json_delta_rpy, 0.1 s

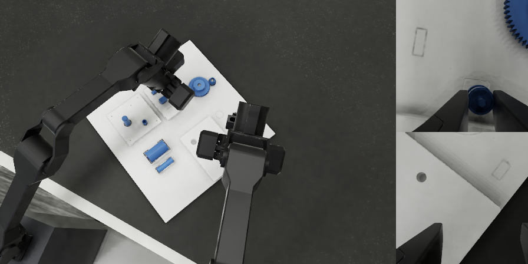R 399 -201 119, 34 4 -94, 13 -99 0, 39. L 530 32 53, 34 -15 -93, -38 -92 1, 10. Camera 185 -180 897, 27 11 -96, 34 -94 -1

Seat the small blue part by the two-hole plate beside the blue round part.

{"left": {"position": {"x": 0.1, "y": 0.1, "z": -1.9}, "grip": 0.04}}
